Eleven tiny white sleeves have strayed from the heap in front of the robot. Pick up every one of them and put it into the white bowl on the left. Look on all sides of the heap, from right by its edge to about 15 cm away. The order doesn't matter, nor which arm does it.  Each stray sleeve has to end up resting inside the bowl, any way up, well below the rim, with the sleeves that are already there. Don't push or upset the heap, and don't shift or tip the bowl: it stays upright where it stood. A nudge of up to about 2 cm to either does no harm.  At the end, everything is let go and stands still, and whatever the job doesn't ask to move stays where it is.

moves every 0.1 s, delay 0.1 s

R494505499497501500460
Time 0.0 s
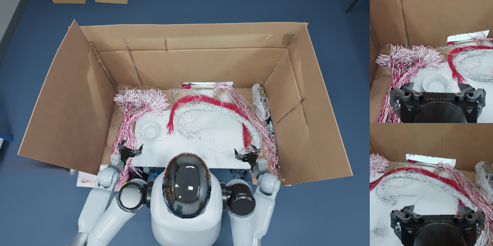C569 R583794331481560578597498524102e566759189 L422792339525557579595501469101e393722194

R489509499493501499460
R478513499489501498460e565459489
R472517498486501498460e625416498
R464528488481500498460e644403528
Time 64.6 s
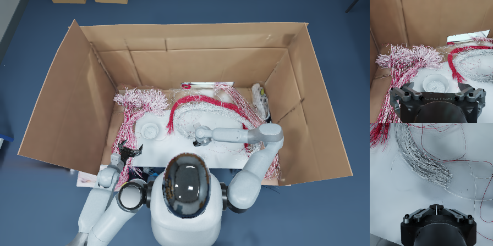C569 R516839344495600505594503534004e601728324 L422792339525557579595501469101e393722194

R437476523510494510500
R435481524510494510500
R434485525511494510500
R435489524511494510500
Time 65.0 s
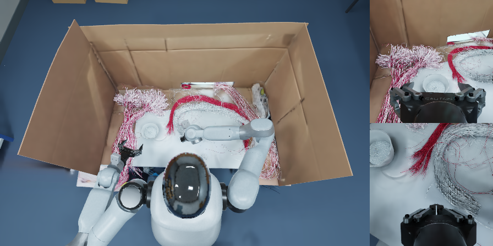C569 R489831353479596519589510544004e590730330 L422792339525557579595501469101e393722194

R434492524510494510500e467521509
R434495525510494509500e466525506
R435500524510495509500
R434503524510495510500
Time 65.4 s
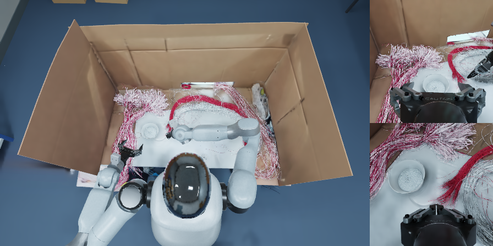C569 R461829363463588531583515554004e576738333 L422792339525557579595501469101e393722194

R439509523509494509500
R445514522509495508500e464530493
R459520519505498504500e467532489
R468524512
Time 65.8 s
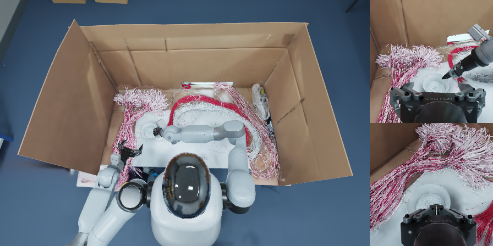C569 R437834370451579536576518562004e561746332 L422792339525557579595501469101e393722194

R480517511
R491514508
R498508504e495508495
R499502501e499506496
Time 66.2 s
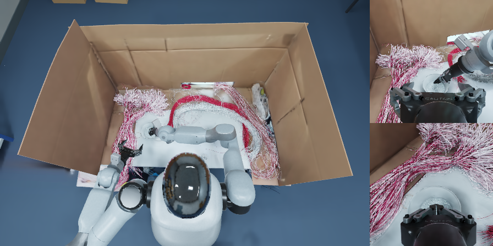C569 R432840373452579537577518562004e554751330 L422792339525557579595501469101e393722194

R498498500
R499498502
R499498502
R499498501
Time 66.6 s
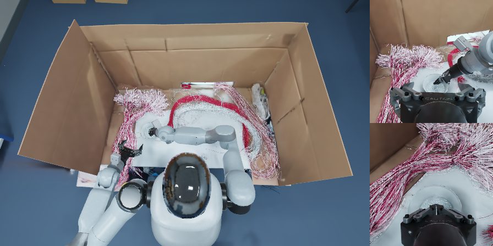C569 R432840373452579537577518561004e554753329 L422792339525557579595501469101e393722194

hold
hold
R499499500501500500514
R500499500501500500510
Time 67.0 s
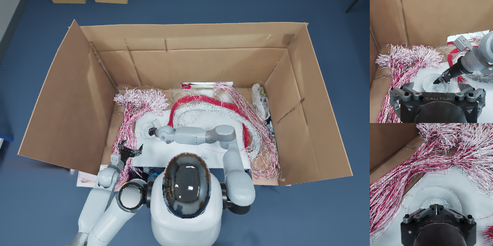C569 R432840373452579537577518561007e554752329 L422792339525557579595501469101e393722194

R503493498500500500507
R507487498
R522480495498502499500
R534476490497503498500e534499496
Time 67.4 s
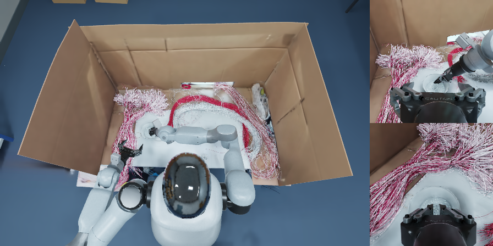C569 R436836372453580537578518560014e559752329 L422792339525557579595501469101e393722194

R548478484493507495500e539501492
R556483477489510494500
R559488476489511493500
R562493477489511492500
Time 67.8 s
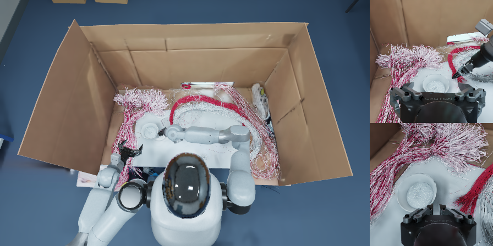C569 R460829365467589531587516546014e574750327 L422792339525557579595501469101e393722194

R562498477489511493500
R564501479489511493500
R563505478488511492500
R563507479489512492500
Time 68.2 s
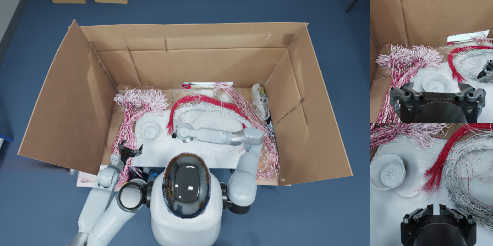C569 R487830355482597518595512529014e589748322 L422792339525557579595501469101e393722194

R562510480489512492500
R562513479489511492500
R555516483490510493500e524485491
R549518484491510493500e519484494
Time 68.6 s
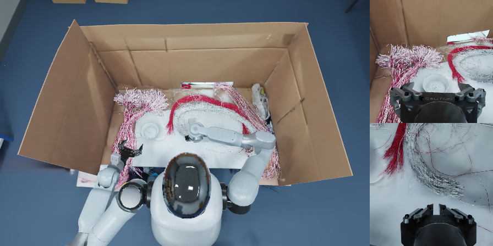C569 R512836347495600504599504512014e600744316 L422792339525557579595501469101e393722194

R539518491495506495500
R530519493498503497500
R518516494
R510514494e504494500
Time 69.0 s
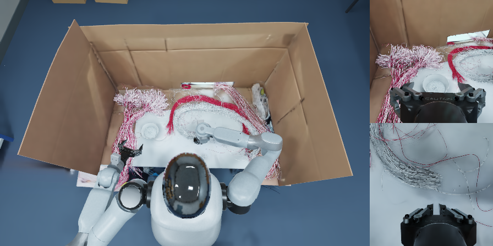C569 R524842344500600500600500505014e605741314 L422792339525557579595501469101e393722194

R504507498e501493503
R505502501
R502500501
R502501501
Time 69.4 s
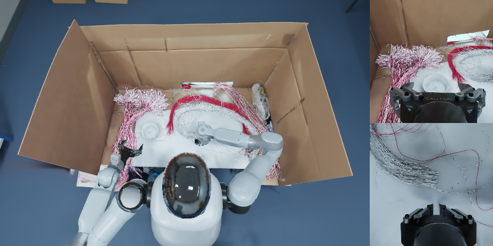C569 R525844343500600500600500506014e606740314 L422792339525557579595501469101e393722194

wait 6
R500503500
R500506500
R500508499
R499508498
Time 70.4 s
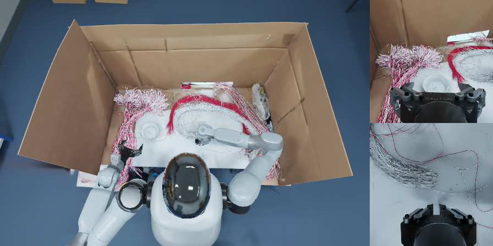C569 R525846344501600500600499505014e606740314 L422792339525557579595501469101e393722194

R499506499e498496505
R499504499e498494506
R499501501500499500495
R500502500500500500495
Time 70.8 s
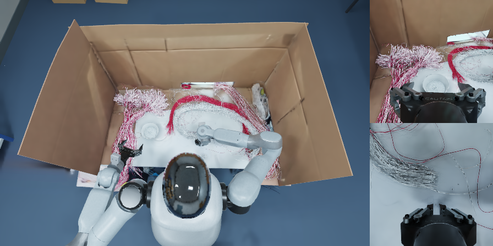C569 R525848344500600500600500505013e605739315 L422792339525557579595501469101e393722194

R499502500500500500495
R499501499500500500495
R499501498500500500495
hold
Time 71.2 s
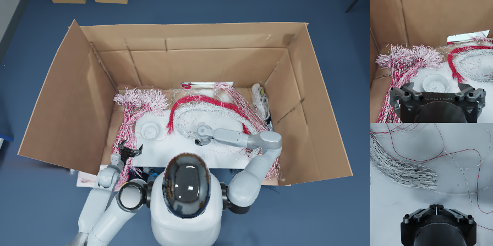C569 R525848344500600500600500505003e605739315 L422792339525557579595501469101e393722194

hold
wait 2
R497494499499499500508
R495489500
R483479508503498502500
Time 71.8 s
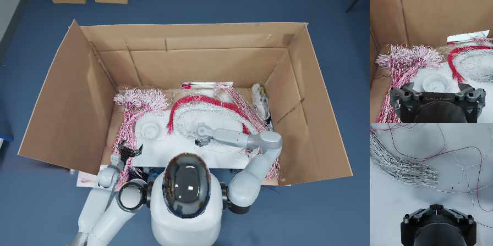C569 R525847342501600498600499506003e604739316 L422792339525557579595501469101e393722194

R471473513506496504500
R454472515509492506500
R444473518511489508500
R435477518512488509500
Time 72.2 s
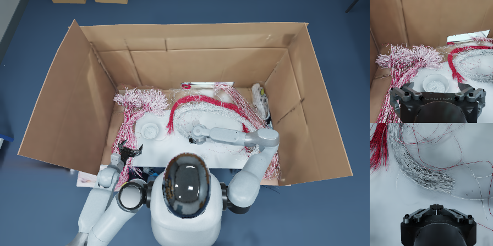C569 R507837347492599509598506517003e599739321 L422792339525557579595501469101e393722194

R435480520512489509500
R433485518512489509500
R434488521512489508500e467517510
R434492519511489508500e465520507
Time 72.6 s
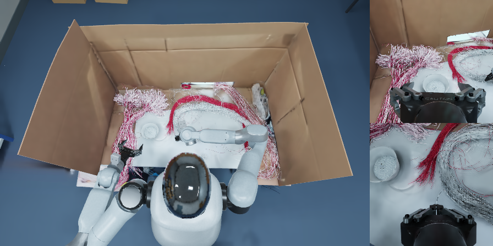C569 R479831355477594524592514536003e586742326 L422792339525557579595501469101e393722194

R433495518511489509500
R435499519512489508500
R436504519512489507500
R440510518510490507500e463519499
